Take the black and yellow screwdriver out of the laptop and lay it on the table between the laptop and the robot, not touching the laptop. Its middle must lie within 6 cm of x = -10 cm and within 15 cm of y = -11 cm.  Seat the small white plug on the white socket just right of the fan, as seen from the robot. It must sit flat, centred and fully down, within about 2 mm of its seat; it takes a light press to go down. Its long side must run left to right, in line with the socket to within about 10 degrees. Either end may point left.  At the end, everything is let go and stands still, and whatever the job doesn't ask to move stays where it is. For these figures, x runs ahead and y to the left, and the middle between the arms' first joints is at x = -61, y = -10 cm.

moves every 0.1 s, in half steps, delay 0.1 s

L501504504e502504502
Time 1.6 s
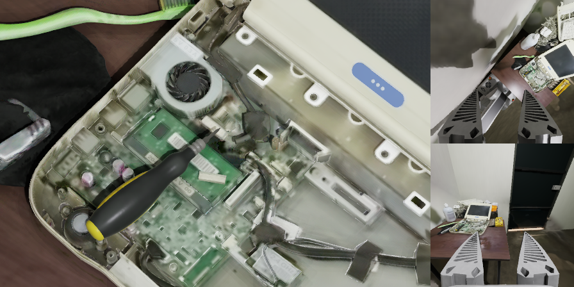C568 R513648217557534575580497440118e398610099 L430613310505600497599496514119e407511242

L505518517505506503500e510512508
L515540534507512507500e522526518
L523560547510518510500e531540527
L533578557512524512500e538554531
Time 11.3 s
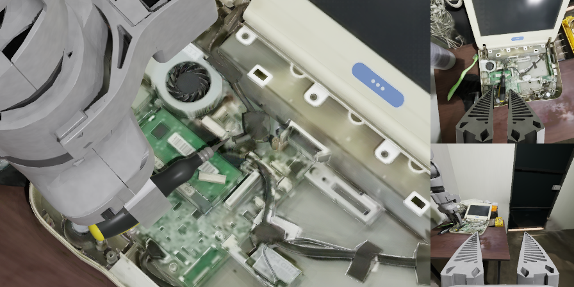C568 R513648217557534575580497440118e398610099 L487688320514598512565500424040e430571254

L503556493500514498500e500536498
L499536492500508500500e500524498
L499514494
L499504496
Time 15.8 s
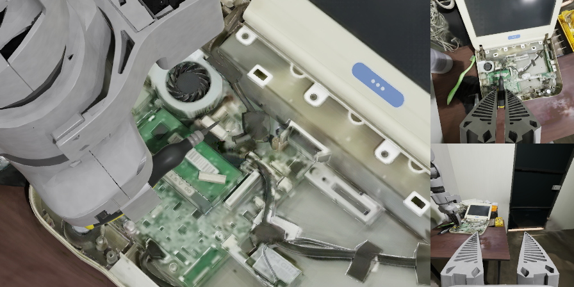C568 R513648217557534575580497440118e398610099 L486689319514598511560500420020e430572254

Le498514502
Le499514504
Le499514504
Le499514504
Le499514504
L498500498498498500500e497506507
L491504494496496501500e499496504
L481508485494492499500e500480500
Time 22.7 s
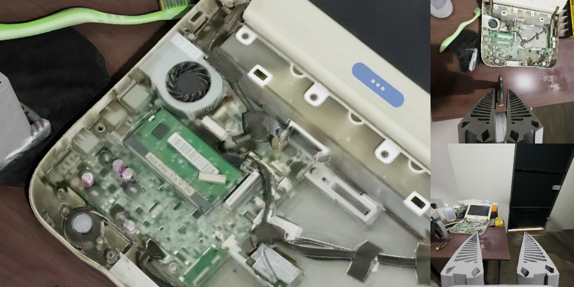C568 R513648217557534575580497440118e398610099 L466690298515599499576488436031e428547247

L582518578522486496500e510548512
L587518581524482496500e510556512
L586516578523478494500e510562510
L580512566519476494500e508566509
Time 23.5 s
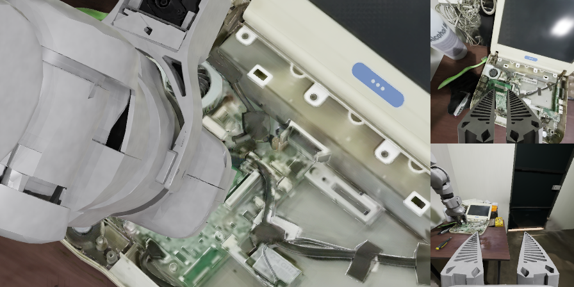C568 R513648217557534575580497440118e398610099 L496692325514594530591499459031e431568251

L517508503502478500500e500550500
L509510494500484498500e500536498
L502506498500490500500e500522498
Le498514502
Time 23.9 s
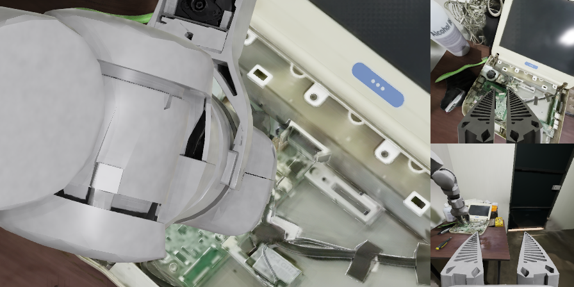C568 R513648217557534575580497440118e398610099 L499692325511594533596499472031e431575250

L500504500
L498504498
L498504498
hold
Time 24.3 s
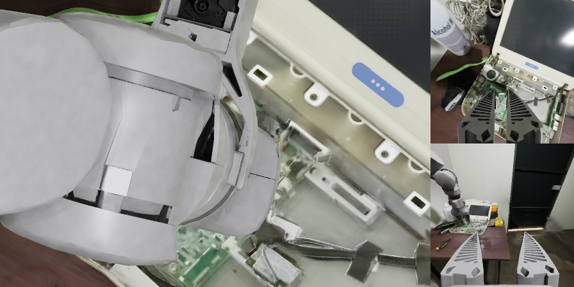C568 R513648217557534575580497440118e398610099 L499693325510594533596499473031e431577250

hold
hold
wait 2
L500508500e498508500
L502516500e500512498
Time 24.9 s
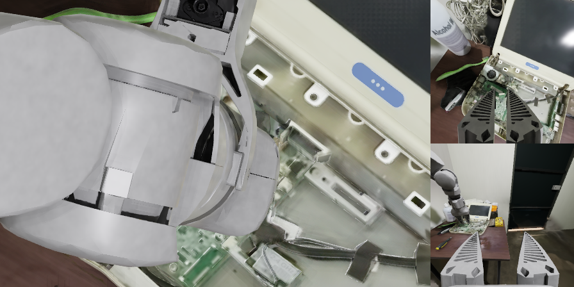C568 R513648217557534575580497440118e398610099 L499693325510594533596499473031e431577250

L500520500502500500500e500510498
L497512505e501502496
L496502503
L496502503
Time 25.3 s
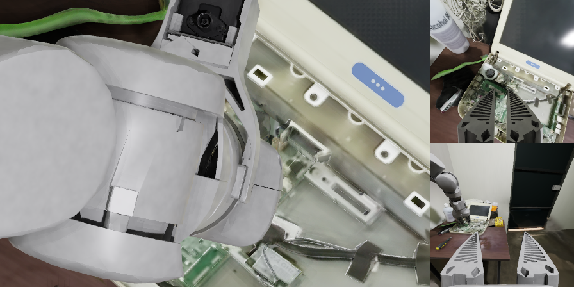C568 R513648217557534575580497440118e398610099 L500695325510594534596499474032e431579250

L496502503
L496502503
L496502503
L496502503
L496502503
L496502503
L496502503
L496502503
L496502503
L496502503
L496502503
L496502503500500502495
L496502503500500502495
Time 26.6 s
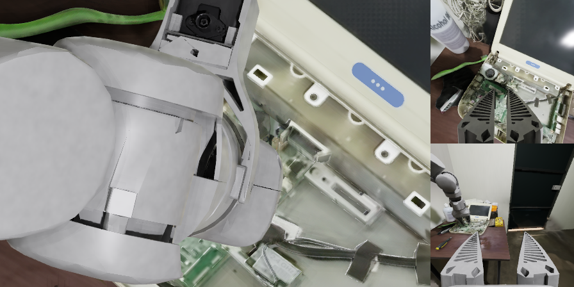C568 R513648217557534575580497440118e398610099 L500695325510594534597499474030e431578250

L496502501500502500495
L496502501500502500495
L498502500500500502495
L500502500500500500495
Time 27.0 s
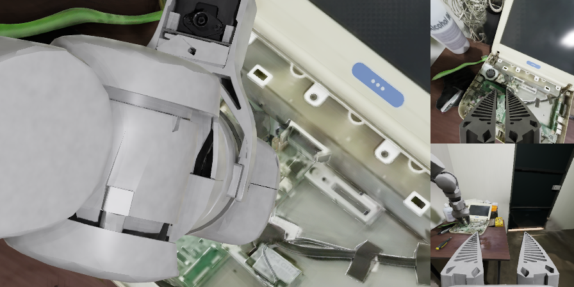C568 R513648217557534575580497440118e398610099 L500695325510593534596499474021e431578250

L498502498500500500495e500496500
L498500500500500500495
L500500500500502500495
L502500498500502500495
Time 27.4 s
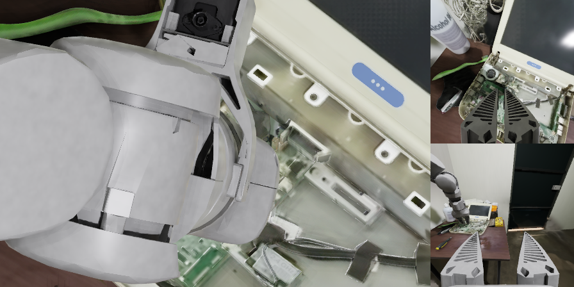C568 R513648217557534575580497440118e398610099 L499695325510593534596499474015e431578250

L502500498500500500495
L502500498500500500509
hold
hold
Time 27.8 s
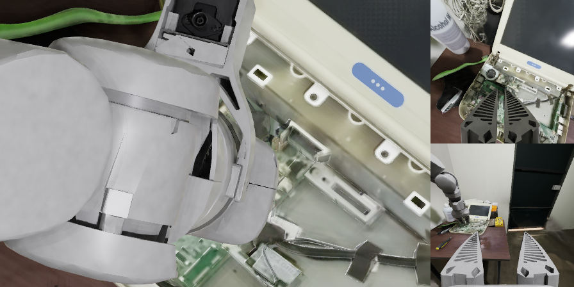C568 R513648217557534575580497440118e398610099 L499695325510593534596499473015e431578250

hold
L502496500
L502492500
L502494498
L502494498
L504496497
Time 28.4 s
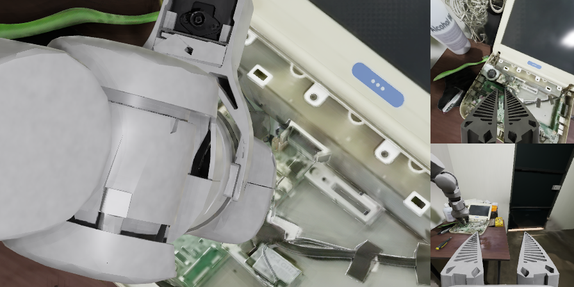C568 R513648217557534575580497440118e398610099 L499695325510593534596499473015e431577250

L506496499e498510500
L506496499e498510500
hold
hold
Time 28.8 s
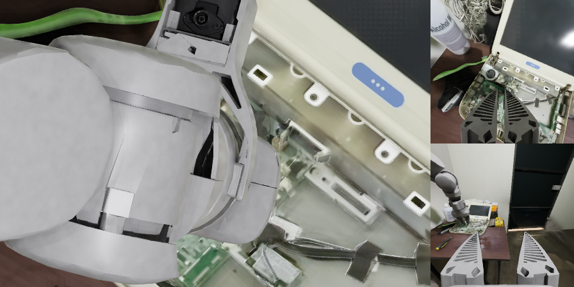C568 R513648217557534575580497440118e398610099 L499694325511593534596499473015e431577250

hold
L500492500498500500500
L498484500
L498488502
L502492502e498508502
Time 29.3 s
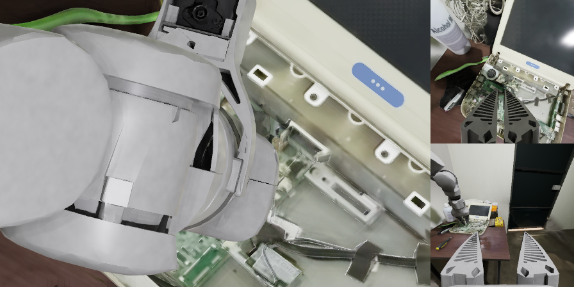C568 R513648217557534575580497440118e398610099 L499693325510594534596499473015e431577250

L504498499e498512500
L502498502e498512502
hold
Le498510502
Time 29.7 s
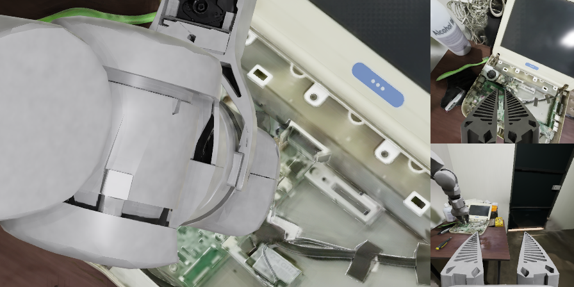C568 R513648217557534575580497440118e398610099 L499692325510594533596499473015e431576250

L505498503500502500500e499508504
L511496516504510497500e497508507
L514496530507520497500e497504507
L517494536509528496500e496500509
L521490535509534496500e496498511
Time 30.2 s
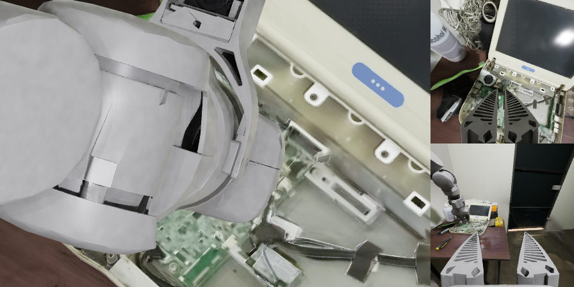C568 R513648217557534575580497440118e398610099 L502692329516592535593498464015e431577251

L512492532508536499500e494498513
L502494524504536499500e494498513
L490498514500534502500e494496513
L482500503499532504500e496496511
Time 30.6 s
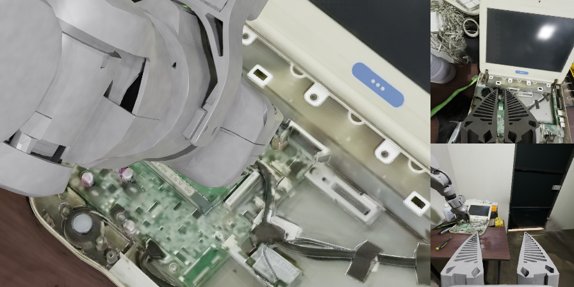C568 R513648217557534575580497440118e398610099 L505691334527591533581498441015e430577253

L478500502497526507500e496498511
L479500498497518507500e496498509
L486502499496510503500e497498505
L488502502e500498502
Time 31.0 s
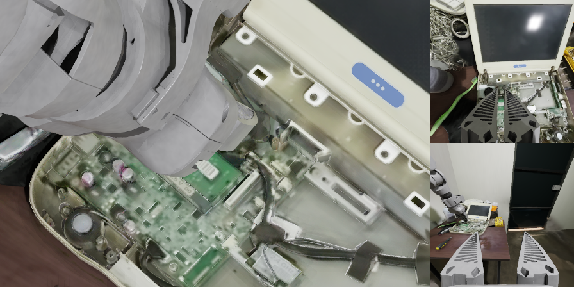C568 R513648217557534575580497440118e398610099 L501691333529592526570499428015e429576255

L495498505
L497498505
L497498507
L495500505
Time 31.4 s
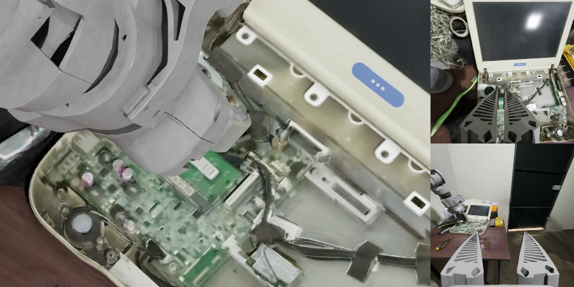C568 R513648217557534575580497440118e398610099 L501691333529592525569499427015e429576255

L496500503
hold
L503496504
hold
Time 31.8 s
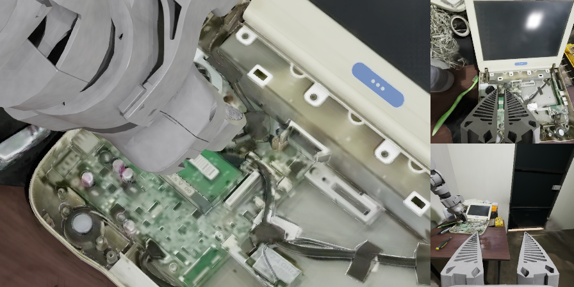C568 R513648217557534575580497440118e398610099 L500692334528593525569499427015e429576255

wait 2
L500506502e502500498
L501518504502500498500e502508498
L502524502e501510496
L501518494e502508498
